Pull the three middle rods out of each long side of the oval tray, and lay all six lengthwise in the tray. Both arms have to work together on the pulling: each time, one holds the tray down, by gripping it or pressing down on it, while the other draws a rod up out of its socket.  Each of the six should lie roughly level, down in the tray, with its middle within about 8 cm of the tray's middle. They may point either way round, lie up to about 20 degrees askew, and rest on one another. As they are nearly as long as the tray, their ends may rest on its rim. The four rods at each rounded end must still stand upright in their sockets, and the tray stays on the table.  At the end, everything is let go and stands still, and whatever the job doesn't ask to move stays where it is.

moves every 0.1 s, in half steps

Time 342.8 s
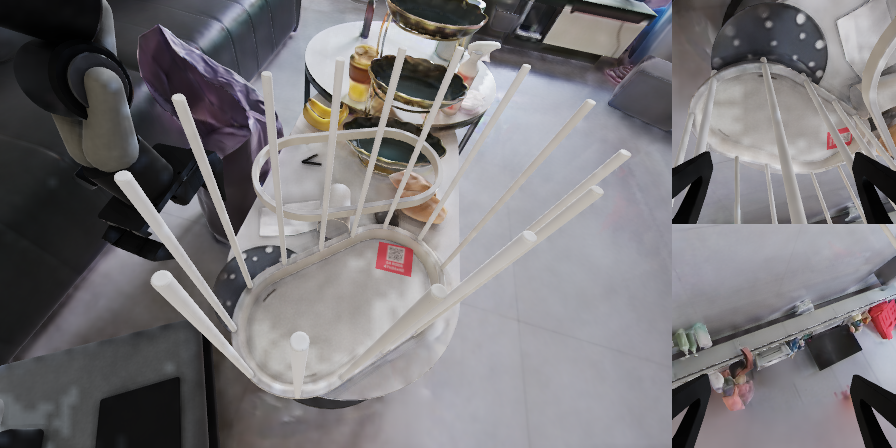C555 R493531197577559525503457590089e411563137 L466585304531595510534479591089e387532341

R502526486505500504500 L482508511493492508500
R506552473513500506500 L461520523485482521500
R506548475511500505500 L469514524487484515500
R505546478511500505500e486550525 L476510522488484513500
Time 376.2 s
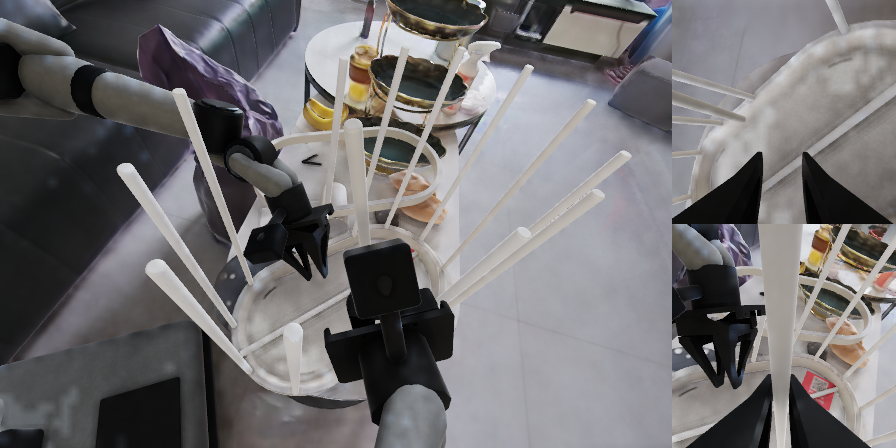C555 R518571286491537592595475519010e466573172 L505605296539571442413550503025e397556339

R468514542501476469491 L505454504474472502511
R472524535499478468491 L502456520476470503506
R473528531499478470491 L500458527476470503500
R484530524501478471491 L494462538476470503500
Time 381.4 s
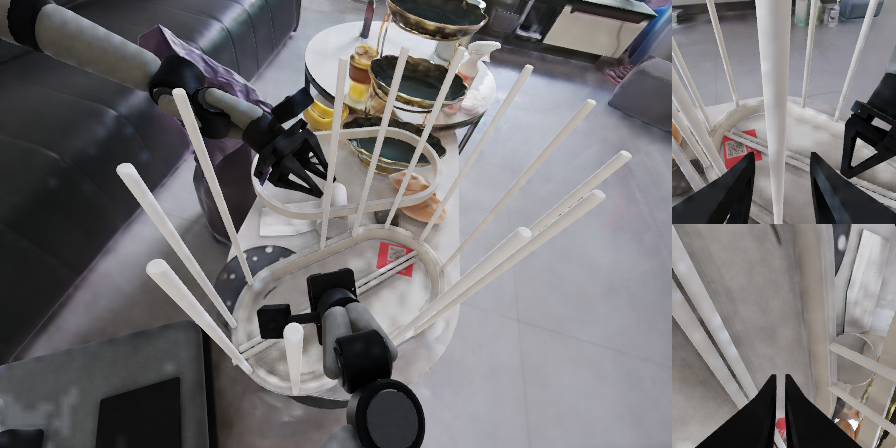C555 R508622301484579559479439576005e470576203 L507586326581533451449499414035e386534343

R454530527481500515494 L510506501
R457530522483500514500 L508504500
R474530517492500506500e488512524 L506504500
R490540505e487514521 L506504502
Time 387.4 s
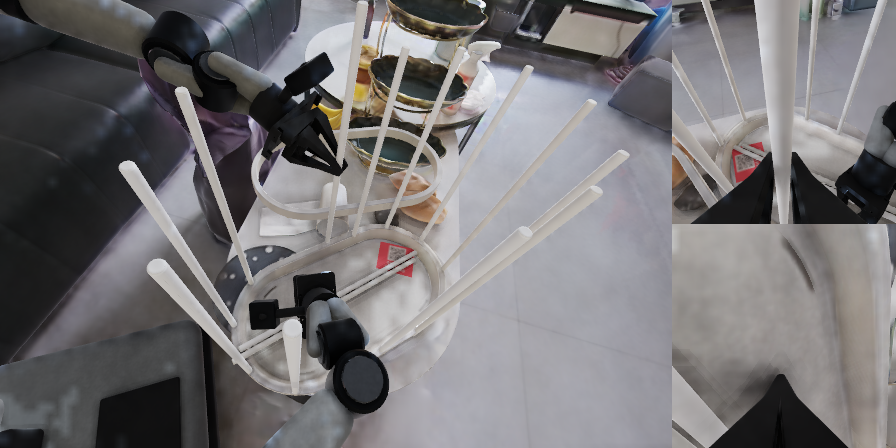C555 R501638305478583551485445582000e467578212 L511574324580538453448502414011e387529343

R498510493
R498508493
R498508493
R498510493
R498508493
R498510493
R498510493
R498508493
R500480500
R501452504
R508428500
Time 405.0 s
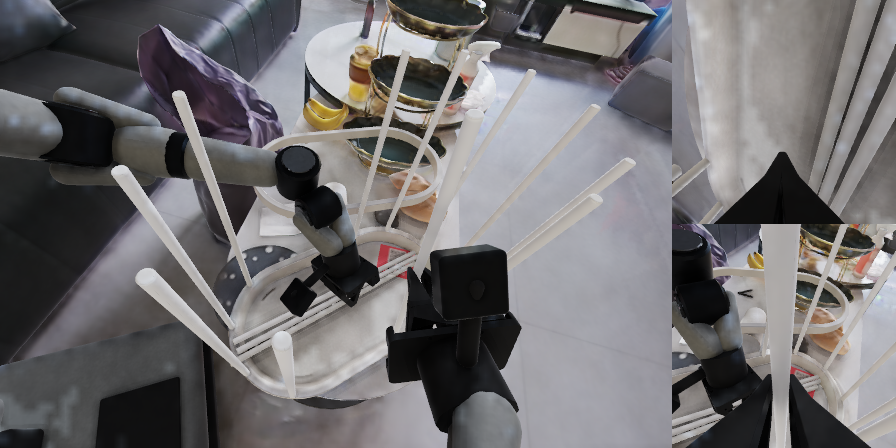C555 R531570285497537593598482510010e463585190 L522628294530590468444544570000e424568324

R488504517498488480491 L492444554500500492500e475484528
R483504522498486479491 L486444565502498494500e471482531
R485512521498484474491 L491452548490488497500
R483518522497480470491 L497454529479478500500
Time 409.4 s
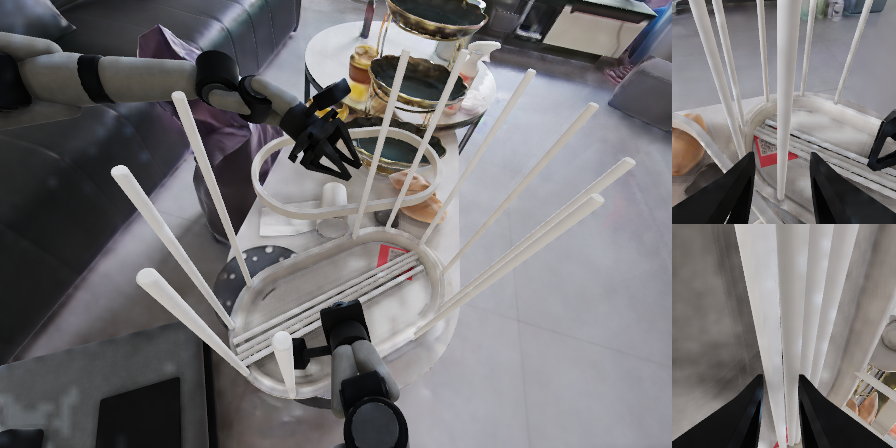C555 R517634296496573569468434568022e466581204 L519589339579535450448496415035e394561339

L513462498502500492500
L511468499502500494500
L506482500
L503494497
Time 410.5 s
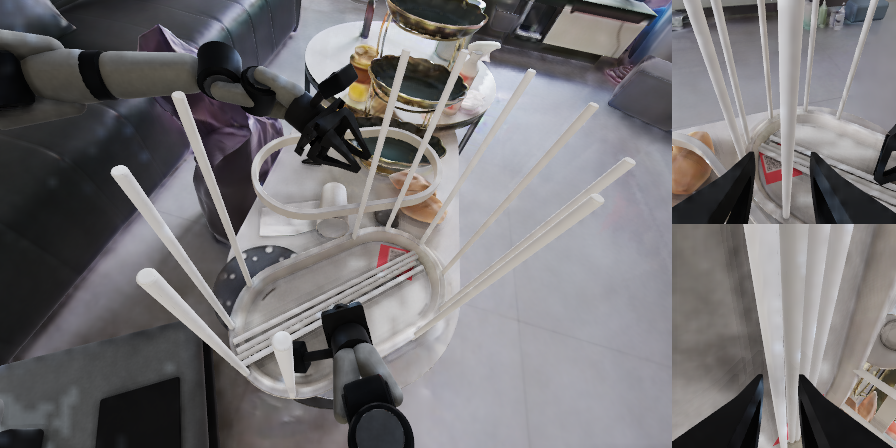C555 R517633295495573568469434568022e466581203 L521584338581532450448499415035e395561339

R507430490485504521500 L514510490
R479440521487502521486 L513512492
R453464542488500517486 L509510497
R436486545488500517494 L509508499
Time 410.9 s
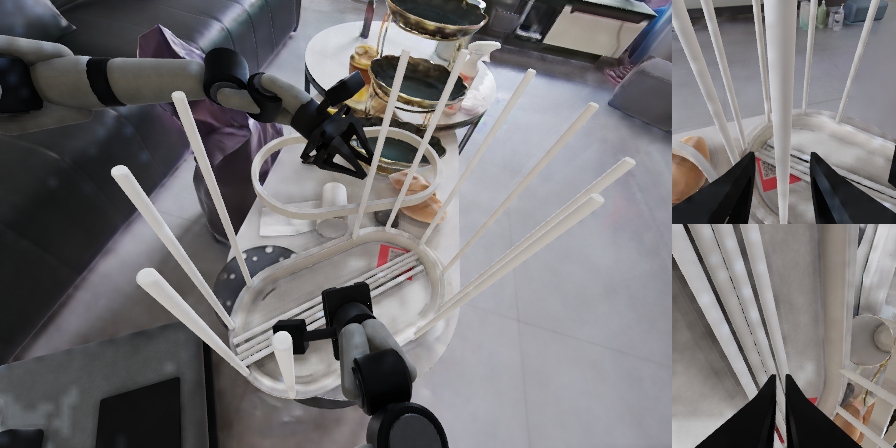C555 R513623297485579559479439577006e469577205 L524584335580532450448499415035e398562338

R455490530492500512500 L506508500
R462500528492502512494 L506510500
R452518531488502517494 L506510500
R437524539488500519500 L507510498
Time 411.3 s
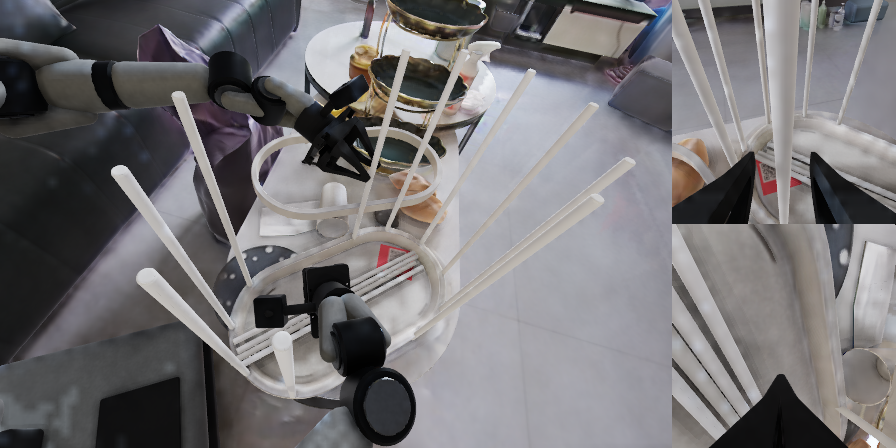C555 R505624302479582554485443581000e468578207 L525585335580532450448499415035e399563337

R461514525494502513500 L504508501
R484522512498502508500 L501506503
R495536503 L501508503
R497540503499502504500 L504508501
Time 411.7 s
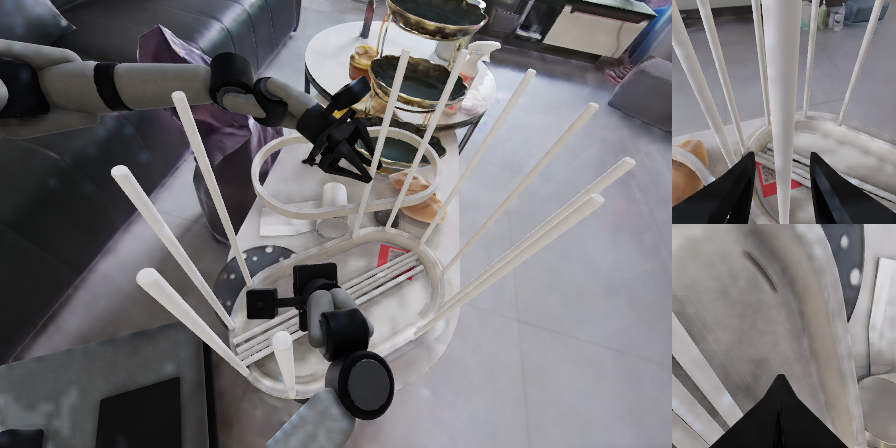C555 R500631305475583550489447584000e467579211 L526585334580532450448499415035e400563337

R496528507 L502508501
R498520506 L501508503
R501514504 L501508503
R501510504 L499508502
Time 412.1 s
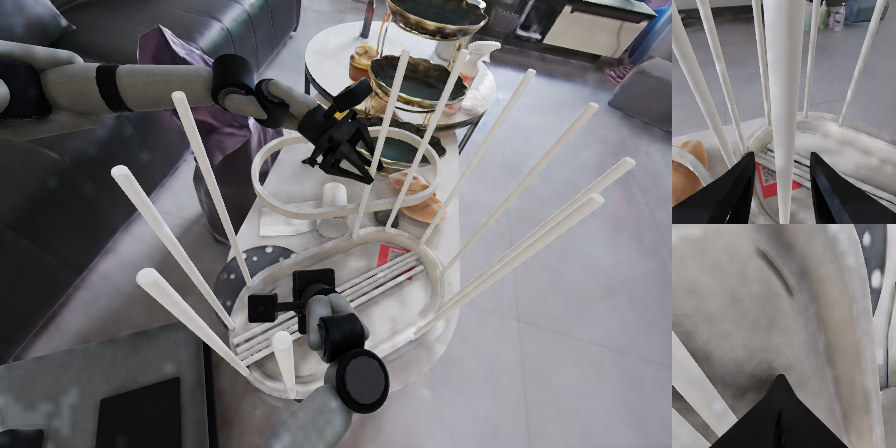C555 R499637306474583550490446584000e466579214 L527586334581532450448499415035e400564337

R499508502 L499506502
R499508496 L499506502
R500510494 L499506502
R498512493
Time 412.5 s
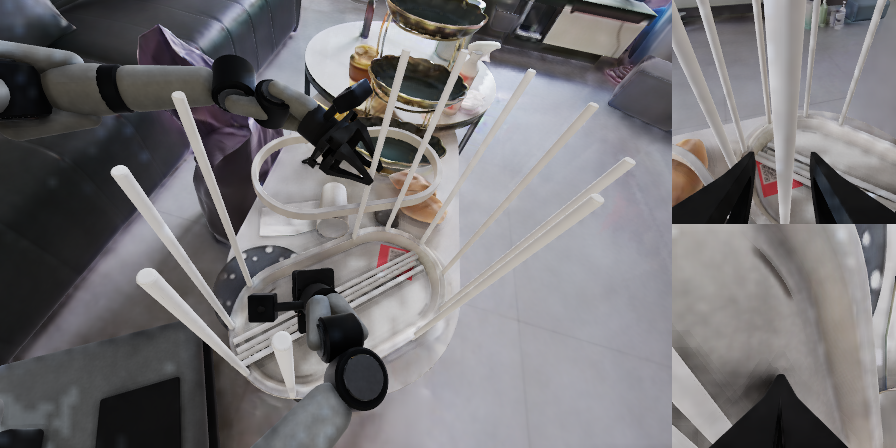C555 R499638306474582551489445583000e466579214 L527586334580533450448499415035e400564337

R499516489
R497516489
R497516489
R497516489
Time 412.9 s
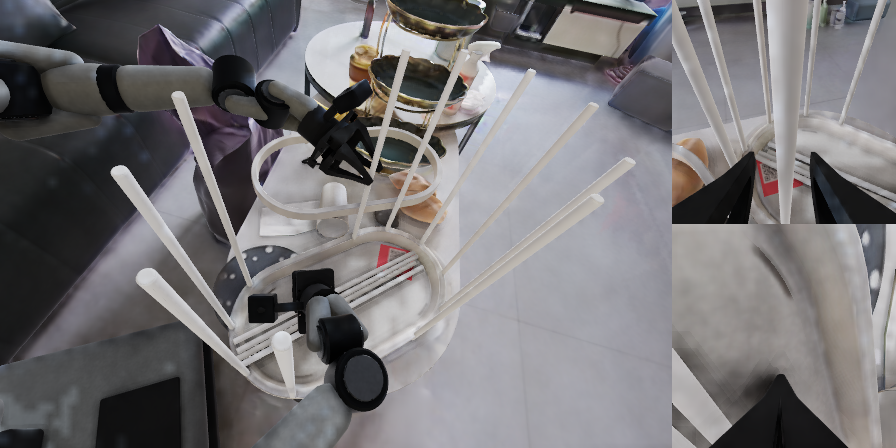C555 R499638306474582552489444582000e466579214 L527586334580533450448499415035e400564337

R497514489
R497514489
R497514489
R497514491
R497514491
R499514491
R499514491
R497514489
R497514491
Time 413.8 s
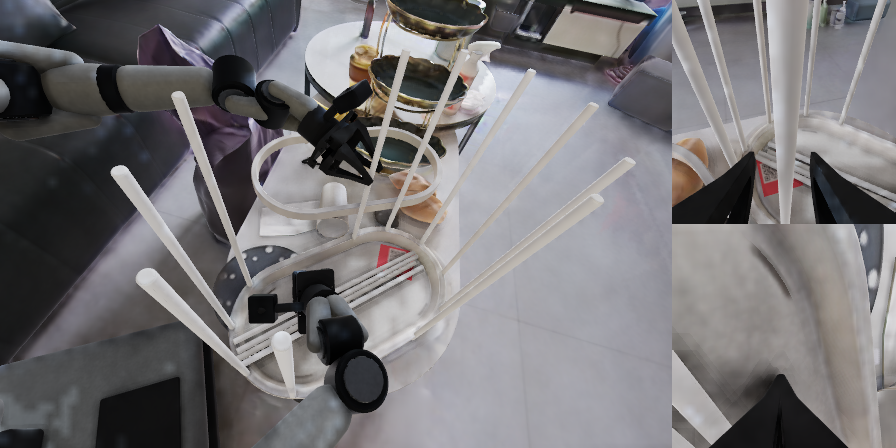C555 R499638306474581552490444582000e466579214 L527586334580533450448499415035e400564337

R499512489
R497514489
R497514489 L496500499499500497473
R497512489 L494500498499500497473
R497514489 L494502498500500500486
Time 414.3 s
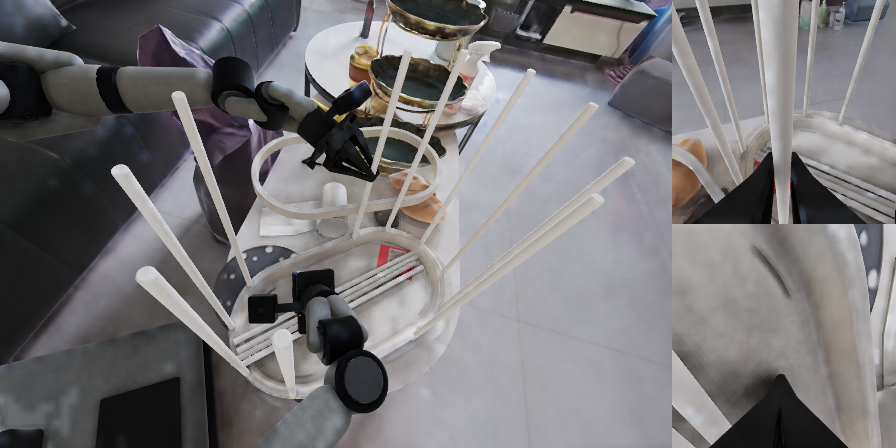C555 R499638306474581552490444582000e466579214 L527587334580532450448499415010e400564337

R497514489 L496504499
R499512491 L497500497
R499512491 L498498493503500499500
R499512491 L504494495501500503500
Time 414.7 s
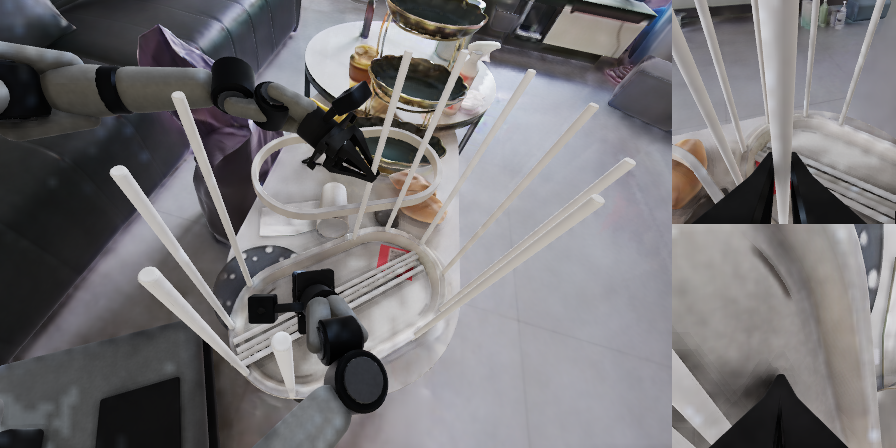C555 R499638306474581552490444582000e466579214 L527587333581533451448499414010e400564337

R499514491 L511492499500500506500
R499512491 L503486497502500501500
R499512491 L491482489505502491500
R497512491 L497488491501502496500
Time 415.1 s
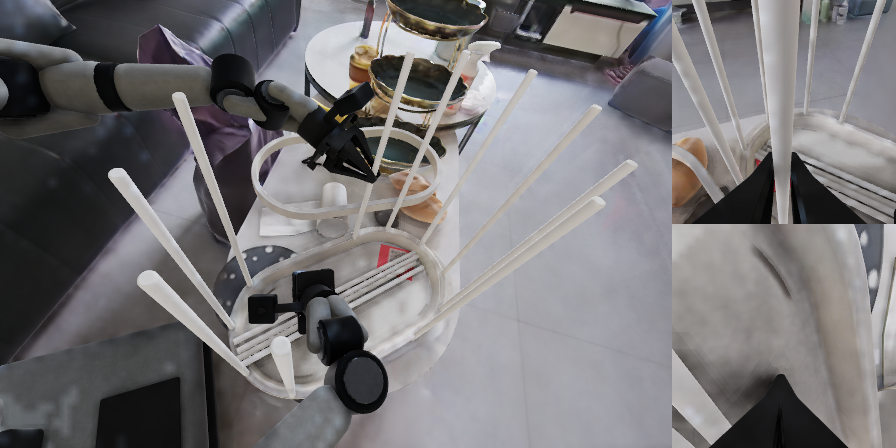C555 R499638306474581552490444582000e466579214 L527586333580535452448500414010e400563337

R497512491 L511486499496502505500
R497512491 L505480497500502500500
R497512491 L493474489505502491500
R497512491 L499478489502502494500
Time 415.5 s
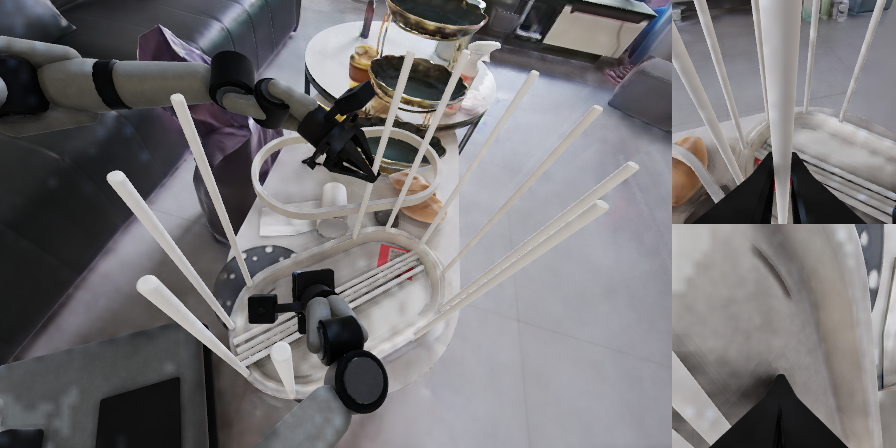C555 R499638306474581552490444582000e466579214 L527586332580536452449500414010e400562337

R497514491 L513478500497502503500
R497514491 L508474496500502500500
R497514489 L497468484505504491500
R497514491 L500464485504504495500
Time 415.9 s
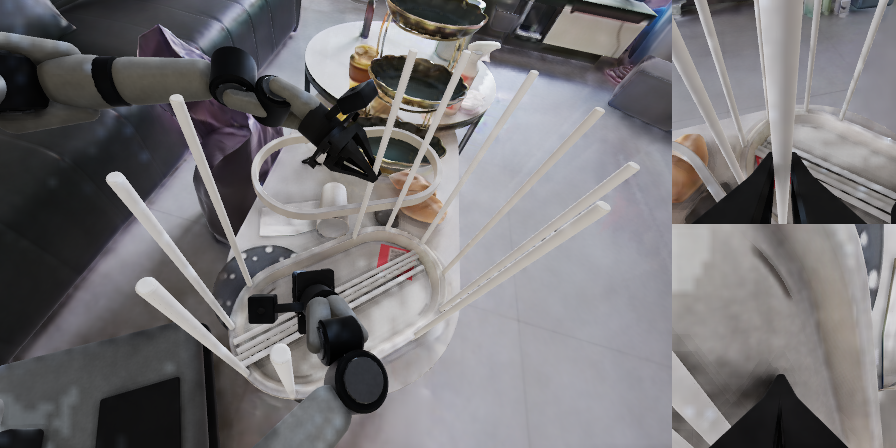C555 R499638306474581552490444582000e466579214 L527585332580538453449500414010e400561338

R497514491 L511458493500502500500
R499514491 L511450493
R499514491 L507442490500504492500
R499514489 L505434489501504490500
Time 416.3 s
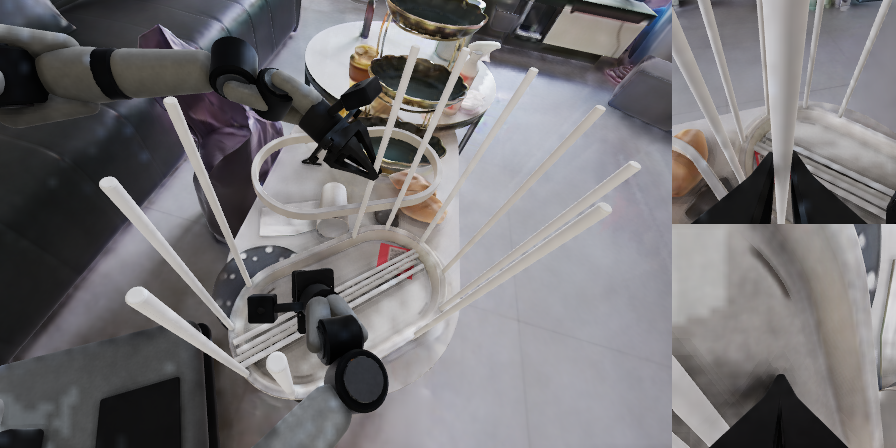C555 R499638306474581553489443582000e466579214 L527584333578541454450498414010e401560338

R499514489 L507426490499504489500
R499516489 L509432492499504489500
R500518487 L509438490502504488500
R498520487494500500500 L509442490502504488500
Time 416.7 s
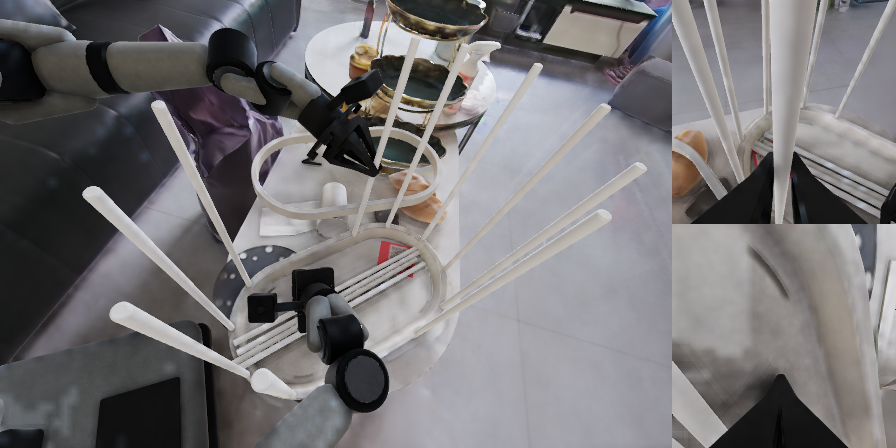C555 R499637307473581553489443581000e466579214 L526582332578541453450497414011e401558339

R498520487494500500500 L511444491502504488500
R498520487493502502500 L511446493502504488500
R498520487493502502500 L511448493502504488500
R498520487493500502500 L508454494501504490500
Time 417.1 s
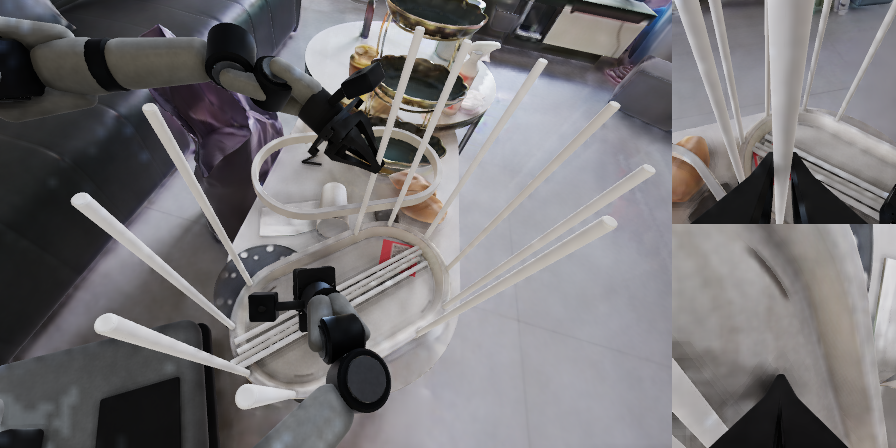C555 R499636307474580554489442581000e466579214 L527579332579540453449499414011e401558339

R497526484493500502500 L506466495500502492500
R493530483491500501500 L505476497502502494500
R491534481491500501500 L503486497
R490536480491500501500 L503492499
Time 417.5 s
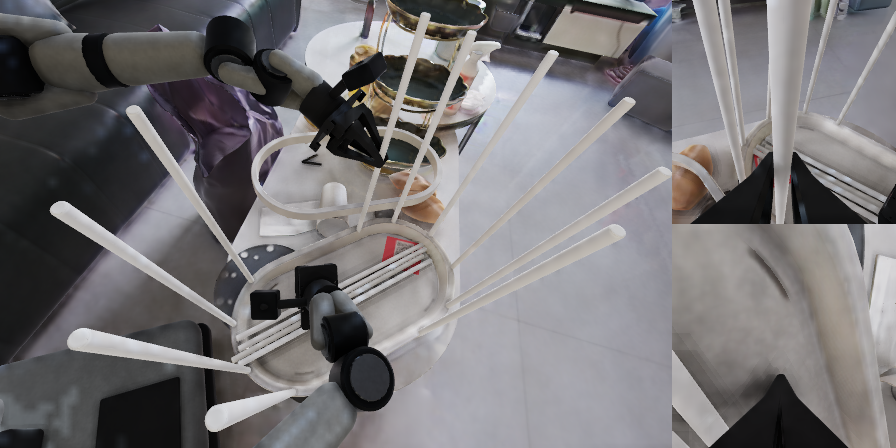C555 R500634308474580555489441580000e467578215 L527576332579538453448500414011e401557339

R490536478489500501500 L503494499
R490536478489500501500 L501496498
R488538477489500503500
R488540477489500503500
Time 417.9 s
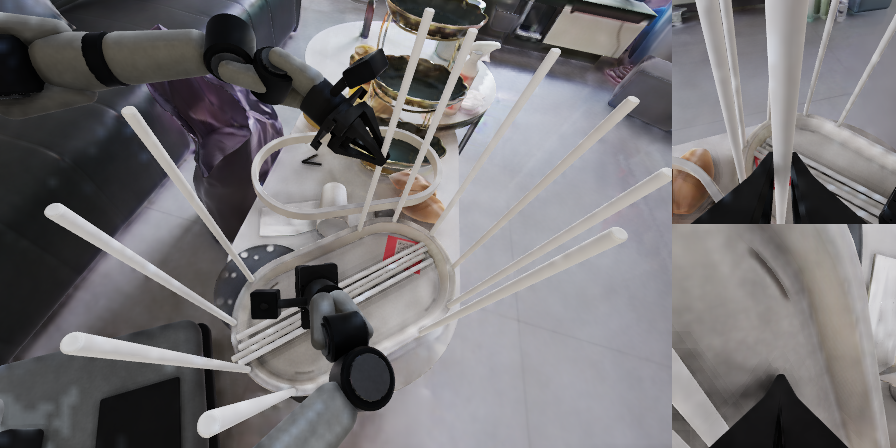C555 R500634308474579555489441580000e467578215 L528575331579538452448501415011e401557339

R488540477489500503500
R488540477489500503500
R488538477489500503500
R488538477489500501500
R488538477489500501500 L499504502
R488538477489500503500 L499506502
R490536478489500503500 L499506502
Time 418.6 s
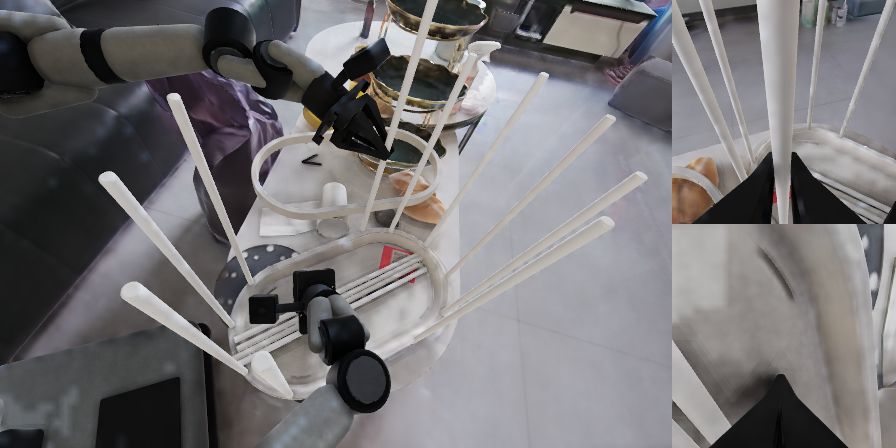C555 R499638306473581552489444582000e466579214 L529570331581535452448505415010e401557339

R495518490 L495524503498498508500
R498514493 L491550503495498511500
R497510495 L491544501497498510500
R497510495 L495528503498498506500
